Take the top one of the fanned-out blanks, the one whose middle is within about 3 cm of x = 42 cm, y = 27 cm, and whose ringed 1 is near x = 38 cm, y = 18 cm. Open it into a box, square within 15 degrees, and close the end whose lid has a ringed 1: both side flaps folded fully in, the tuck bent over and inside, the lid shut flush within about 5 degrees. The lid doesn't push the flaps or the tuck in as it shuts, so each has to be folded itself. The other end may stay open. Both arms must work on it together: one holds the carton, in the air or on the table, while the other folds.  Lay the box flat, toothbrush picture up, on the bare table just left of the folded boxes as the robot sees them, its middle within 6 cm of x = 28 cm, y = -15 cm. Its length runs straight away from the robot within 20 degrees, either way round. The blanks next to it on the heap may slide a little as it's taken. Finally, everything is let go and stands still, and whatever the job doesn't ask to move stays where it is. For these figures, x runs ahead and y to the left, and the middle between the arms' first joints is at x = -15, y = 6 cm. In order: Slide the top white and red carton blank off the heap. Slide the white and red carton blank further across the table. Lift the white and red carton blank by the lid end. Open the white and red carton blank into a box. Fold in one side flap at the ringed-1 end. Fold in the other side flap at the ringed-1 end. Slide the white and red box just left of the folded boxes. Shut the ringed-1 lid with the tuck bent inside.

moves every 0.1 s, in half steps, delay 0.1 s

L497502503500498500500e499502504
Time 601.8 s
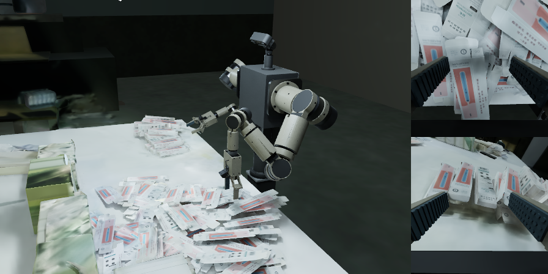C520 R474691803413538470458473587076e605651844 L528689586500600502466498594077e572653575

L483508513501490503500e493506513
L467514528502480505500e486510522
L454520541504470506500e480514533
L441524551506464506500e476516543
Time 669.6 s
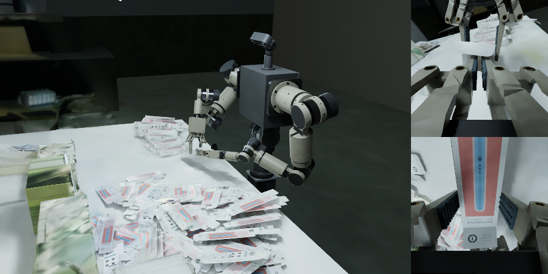C520 R488693711493592462587524542049e502662789 L494689705434522572575529559005e607686630

hold
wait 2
L505496491500504500495
L510492483500506500495
L511492476500506500500
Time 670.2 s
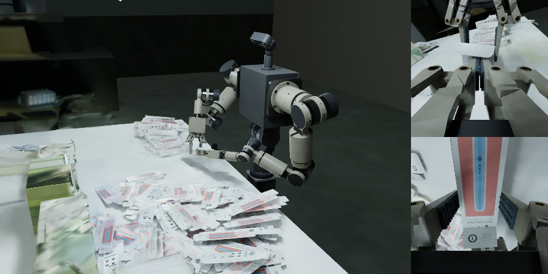C520 R488693711493592462587524542049e502662789 L494688704436522574576529558000e606686627

L510494478500506500500
L507494481495504496500
L508492484492502493500
L507488486493500495500
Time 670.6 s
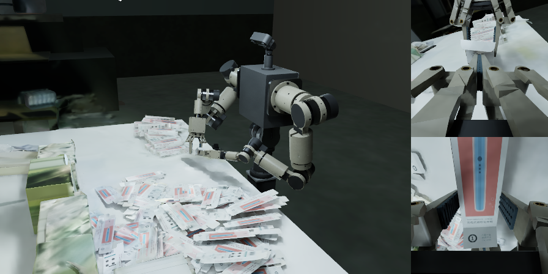C520 R488693711493592462587524542049e502662789 L497687699439525575579528554000e604686621

L507490487493500495500
L507492487494502494500
L504492489496502494500e486498486
L503494492
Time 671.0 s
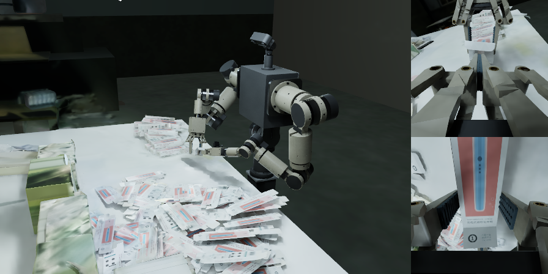C520 R488693711493592462587524542049e502662789 L498685696441532574581528552000e602686621

L503488499493500495500
L503478503488502492500
L502470507488502492500
L502470507488502492500
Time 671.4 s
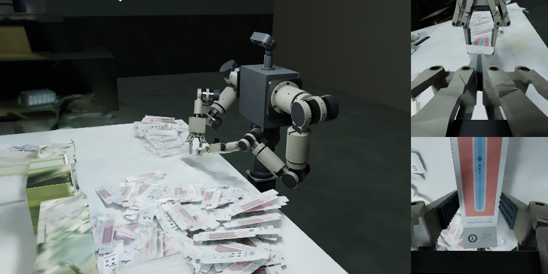C520 R488693711493592462587524542049e502662789 L499682696445542572583527548000e595685621

L501478504493500495500
L497490501
Le502500513
Le505502517
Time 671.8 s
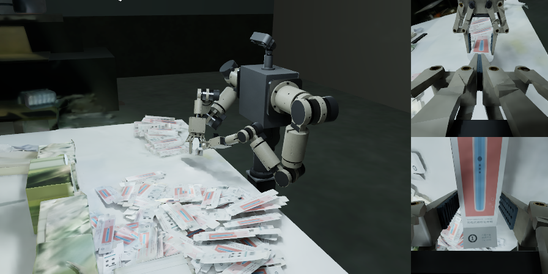C520 R488693711493592462587524542049e502662789 L499679697446545571584527547000e590683621

hold
hold
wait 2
L500500500500500500530
L500502500500500500530
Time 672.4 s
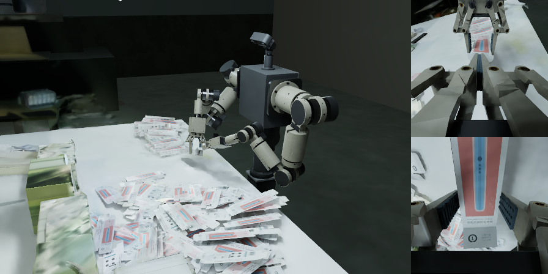C520 R488693711493592462587524542049e502662789 L499679697445545571584527548003e590683622

L500500500500500500524
L502500501500502500506
hold
hold
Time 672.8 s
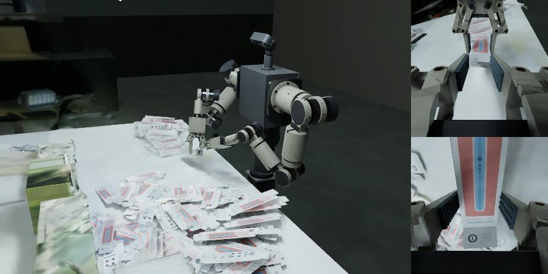C520 R488693711493592462587524542049e502662789 L500679697446545571584526547030e590683622

hold
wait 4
L498492506493500495470
L497482514488500492471
L496474518488502492482
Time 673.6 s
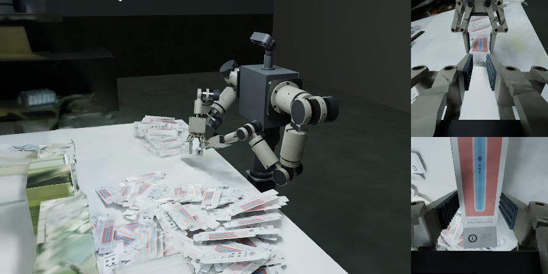C520 R488693711493592462587524542049e502662789 L500678698448550569585526546000e585681624

L496476518486502491500
L491488520487500493500e458476534
L486502521491498495500
L486508521491496495500
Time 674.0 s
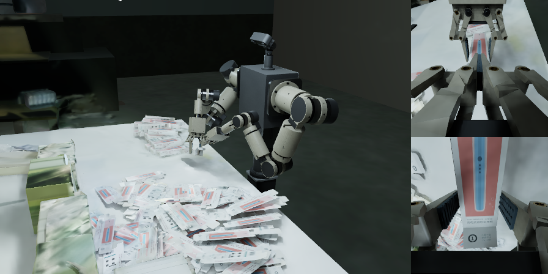C520 R488693711493592462587524542049e502662789 L498676702451559564587525543000e575676629

L486510521489496494500
L488510521489498494500
L494512506498500499500
L500514489506500502500
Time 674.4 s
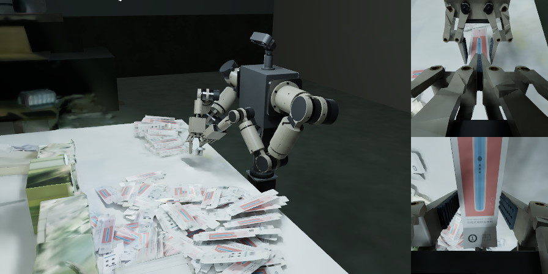C520 R488693711493592462587524542049e502662789 L495678706452565559587525543000e571673634

L503516486504500501500
L501514490509502505500e526520469
L503514491516504508500
L503514491511504504500
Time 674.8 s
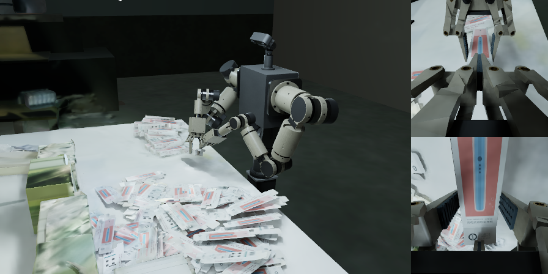C520 R488693711493592462587524542049e502662789 L495681704451559564586525543000e576676629

L501514492509504503500
L500512494513504507500
L500514494513502507500e539518493
L501510496509502503500e527512501
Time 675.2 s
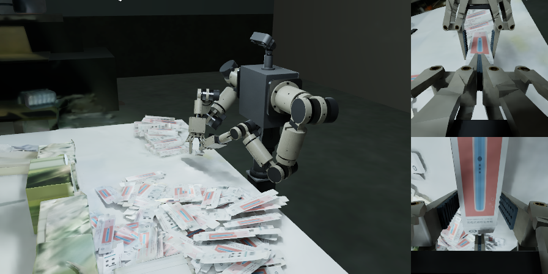C520 R488693711493592462587524542049e502662789 L495683702450549571586526543000e583680623

L501510498508502503500
L498510499511502506500
L500510500511504504500
L499512497508504503500
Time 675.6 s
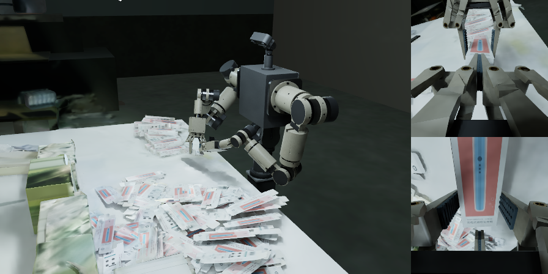C520 R488693711493592462587524542049e502662789 L495685702450542575587525543000e588682622

L499508497505502504500
L500506500506502502500
L497506501508502503500
L497506501507500505500e511504500
